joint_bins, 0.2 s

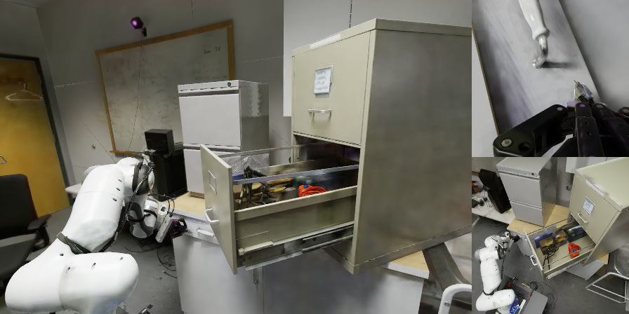R joints 37 52 4 -92 -81 121 46, 651 309 -119, 68 -49 -54, -44 32 -84, 1. Camera -159 -539 586, 81 53 -24, 54 -84 -5

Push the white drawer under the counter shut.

127 130 128 131 128 128 126 0
